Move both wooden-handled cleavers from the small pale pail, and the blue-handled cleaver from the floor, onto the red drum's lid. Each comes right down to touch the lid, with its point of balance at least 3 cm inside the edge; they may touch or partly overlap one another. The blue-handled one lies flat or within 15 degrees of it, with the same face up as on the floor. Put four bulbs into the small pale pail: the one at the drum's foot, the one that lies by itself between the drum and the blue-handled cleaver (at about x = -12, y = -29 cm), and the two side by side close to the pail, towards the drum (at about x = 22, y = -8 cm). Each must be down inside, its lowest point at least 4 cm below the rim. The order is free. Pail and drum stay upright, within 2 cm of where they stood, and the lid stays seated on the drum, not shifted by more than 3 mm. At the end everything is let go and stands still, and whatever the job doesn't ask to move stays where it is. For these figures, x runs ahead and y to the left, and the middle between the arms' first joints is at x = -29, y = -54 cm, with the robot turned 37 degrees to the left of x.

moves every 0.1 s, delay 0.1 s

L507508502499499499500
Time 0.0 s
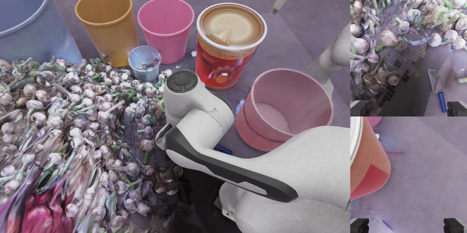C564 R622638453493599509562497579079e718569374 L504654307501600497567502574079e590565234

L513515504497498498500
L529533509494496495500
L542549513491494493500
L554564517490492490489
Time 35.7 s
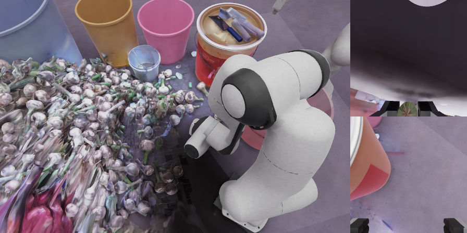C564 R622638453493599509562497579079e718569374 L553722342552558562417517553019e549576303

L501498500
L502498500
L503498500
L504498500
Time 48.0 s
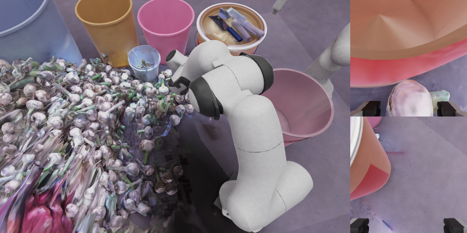C564 R622638453493599509562497579079e718569374 L538721399559580493543461418046e535599318

L498496500500499501477
L498497498500499501478
L499497497500499501478
L499497497500500500478
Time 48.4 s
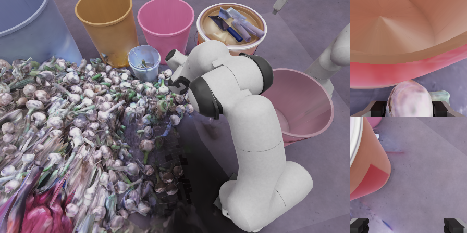C564 R622638453493599509562497579079e718569374 L538720400559581493543462418046e535599318

L499497497
L500497497
L500497497
L500497497
L500497497
L500497497
L500497497
L500497497
L500497497
L500497497
L500497497
L500497497
L500497497
L500498497
L501498498
L501499499
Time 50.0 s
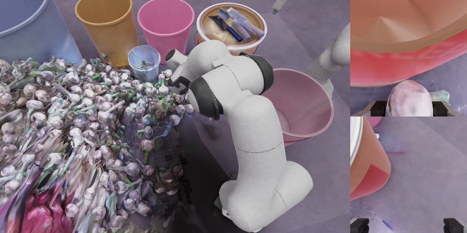C564 R622638453493599509562497579079e718569374 L538719399559581493543462418046e535598318

hold
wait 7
L495492501
L490482501500499500490
L475465500499497501490
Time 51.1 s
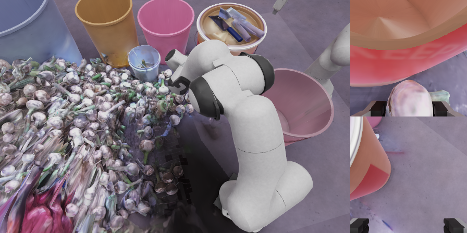C564 R622638453493599509562497579079e718569374 L537718399559580493543462418046e535597317

L461451500499495502490
L442442503500493506490
L429439505501492509490
L421442513503493513490
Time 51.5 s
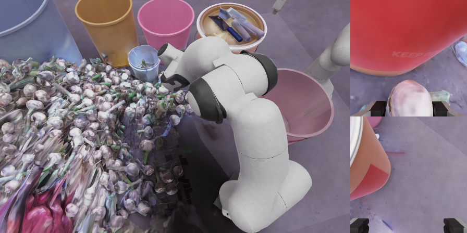C564 R622638453493599509562497579079e718569374 L525704400558581499548465419046e534592312

L419447518504494516490
L419452525504495519490
L419456530504495520490
L419459535505495522490
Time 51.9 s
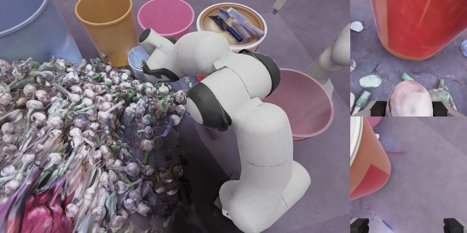C564 R622638453493599509562497579079e718569374 L501687405545589509557480420046e532588307

L417461539506494523490
L417468546508494524490
L417476552510495525490
L425491554509497525490
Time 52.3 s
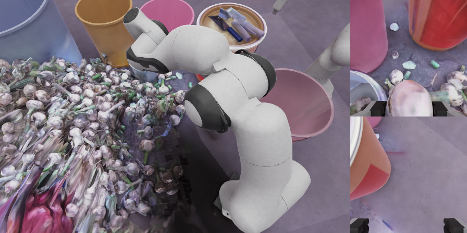C564 R622638453493599509562497579079e718569374 L479671414525595521562501422046e530590308

L433503553507498525490
L446516545502500524490
L457524539497502524490
L469535530492503523490
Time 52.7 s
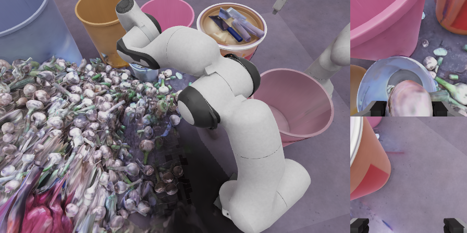C564 R622638453493599509562497579079e718569374 L463672424506596526559517421046e527599314

L477543525489504522490
L484546519490503518490
L488547515491502515490
L490541512494501512490
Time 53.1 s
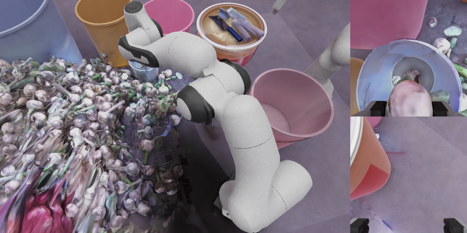C564 R622638453493599509562497579079e718569374 L460684427494598517552517416046e527609320

L490534510496500510490
L490526509498499509490
L491520509499498508490
L492515509499498507490
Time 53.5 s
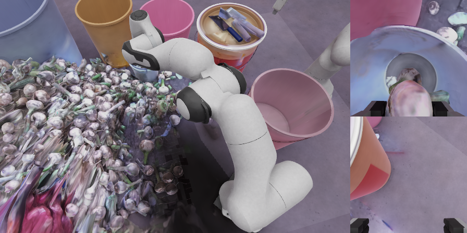C564 R622638453493599509562497579079e718569374 L459693427492599514551516415046e527615322

L493513509499498507490
L493511509499498507490
L493510509500498507490
L493508509500498507490
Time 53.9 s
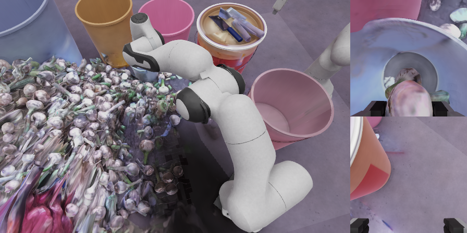C564 R622638453493599509562497579079e718569374 L459695427492599514551516415046e526616322

L493506509500498507490
L493505509499498507490
L494505508499498507490
L494505508499499507490
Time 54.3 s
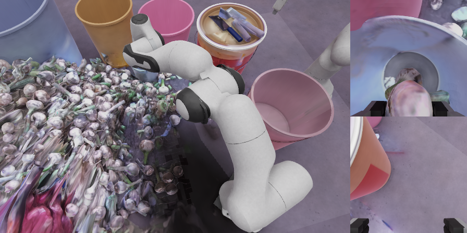C564 R622638453493599509562497579079e718569374 L459695427490599514551517416046e526617323

L495504509500499505490
L496503508500499504490
L497501505
L497499502
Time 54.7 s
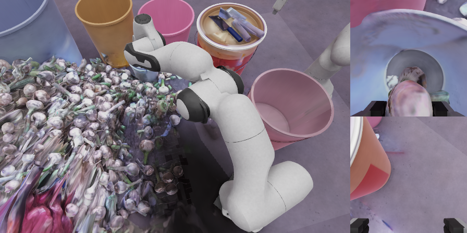C564 R622638453493599509562497579079e718569374 L458697430485598513551519416046e527620324

L498498499
L499498498
L500498498
L501499498
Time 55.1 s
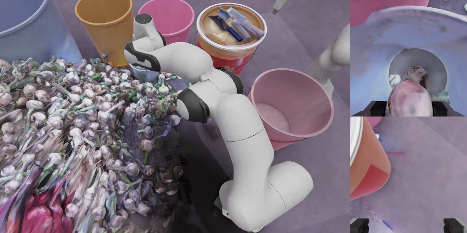C564 R622638453493599509562497579079e718569374 L457697430484598513551520416046e527621324

L501499498
L501499498
L501499498
L501499498
L501499498
L501499498
L501499498500500499514
L502498498500500499513
L502498498500501499513
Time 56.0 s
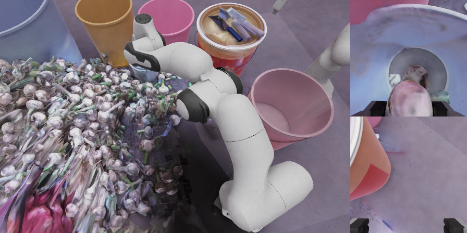C564 R622638453493599509562497579079e718569374 L457697430484598513551520416057e527621324

L502497499
L502487498500500499500
L502477497500499499500
L504468493501494498500
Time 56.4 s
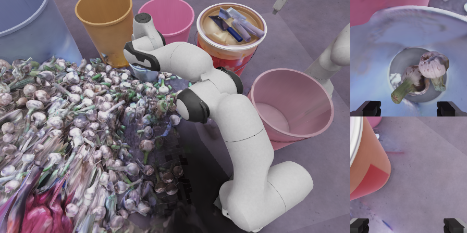C564 R622638453493599509562497579079e718569374 L457695430484598513551520416058e527619324

L506462489502489498500
L512467482504480498500
L517475476505473498500
L529487473508464499500
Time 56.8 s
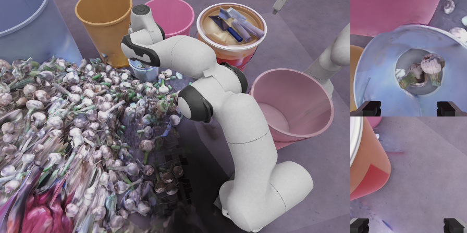C564 R622638453493599509562497579079e718569374 L458684428484598515564522427058e530611322

L538496470509458500500
L553504470513454501500
L563508469516452502500
L565515468521455503500
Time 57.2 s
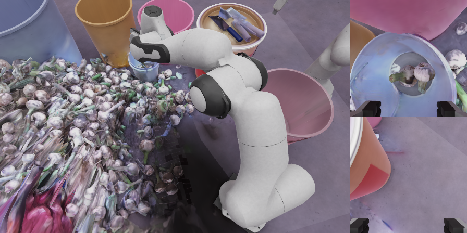C564 R622638453493599509562497579079e718569374 L469684424476595517589529465058e540598319

L562520465525458503500
L550528468527466503505
L539533471529471502505
L526535478528478501500
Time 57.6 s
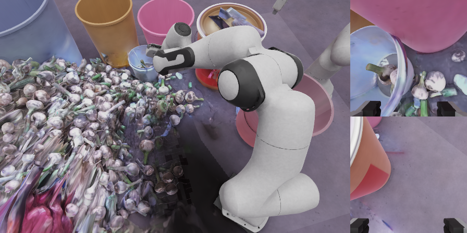C564 R622638453493599509562497579079e718569374 L488692418464588530593535509061e554591319

L516535485528482501500
L506530492523486501500
L500526497519489502500
L497517501512492501500
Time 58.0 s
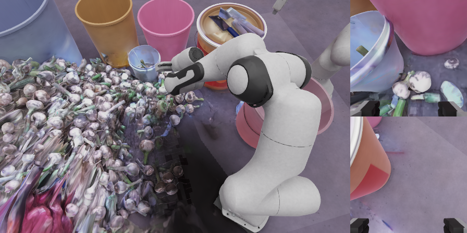C564 R622638453493599509562497579079e718569374 L494701414460580545591529530061e559593321

L496509503508495501500
L495502504505497501500
L494498504504497502500
L494498503503498502500
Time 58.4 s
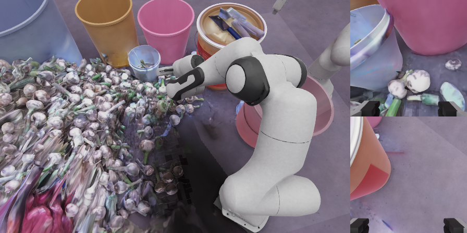C564 R622638453493599509562497579079e718569374 L494703414459578547590528533061e559596323

L494499503503498502500
L496500503502499502500
L497501503
L497502503
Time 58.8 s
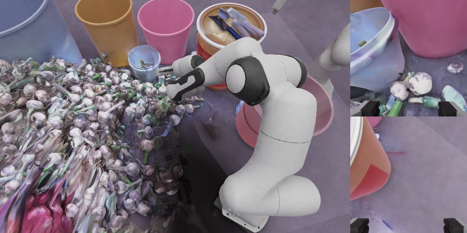C564 R622638453493599509562497579079e718569374 L493703414458577548589527536061e559597323

L498502503
L497501502
L498500501
hold
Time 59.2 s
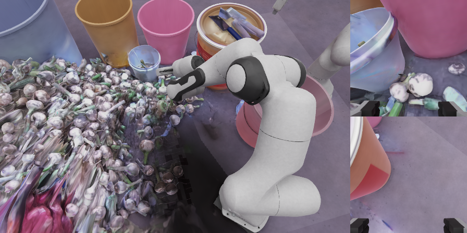C564 R622638453493599509562497579079e718569374 L493703415457576549589528536061e560598324

hold
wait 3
L501507503501498495500
L500513506501497491500
L499525514499494486500
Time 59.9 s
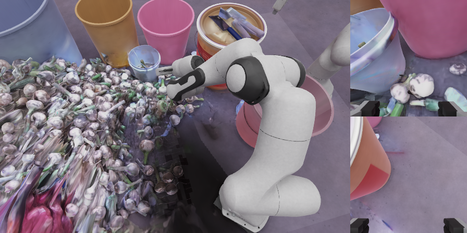C564 R622638453493599509562497579079e718569374 L493704415457576548589527536061e558599325

L496534522498490483500
L494533524497490488500
L494529525498492493500
L497524522499496502500
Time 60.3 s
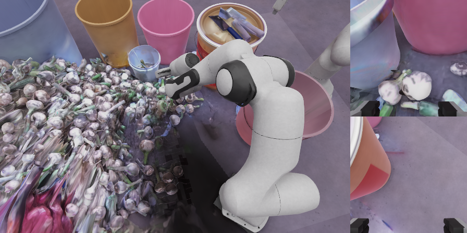C564 R622638453493599509562497579079e718569374 L492712419463583543589519541061e555603327

L498519518499499509500
L498513514499502515500
L499509512500505519500
L500508511501505516500
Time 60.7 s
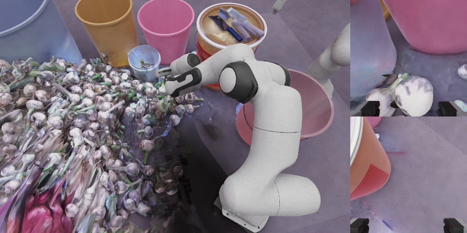C564 R622638453493599509562497579079e718569374 L491716423455579542587530538061e561612331

L498510509501504513500
L494512507501501507500
L491512506502499503500
L490510504
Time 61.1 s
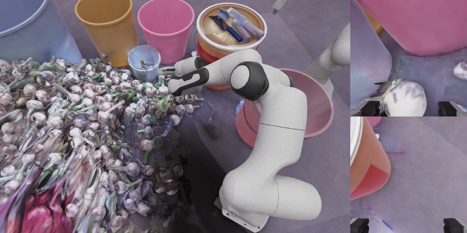C564 R622638453493599509562497579079e718569374 L492719425449574544586540533061e568619333

L490508503502498500500
L491505502502498499500
L492504501502497499500
L492503500502497499500
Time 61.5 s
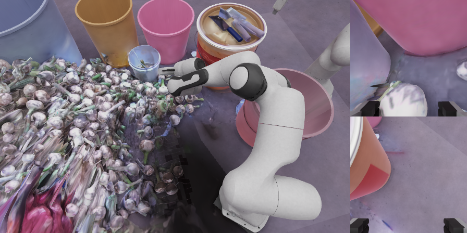C564 R622638453493599509562497579079e718569374 L491720426448573545585540533061e568621334

L493503500501497499500
L494504500501497499500
L495504500
L496503500
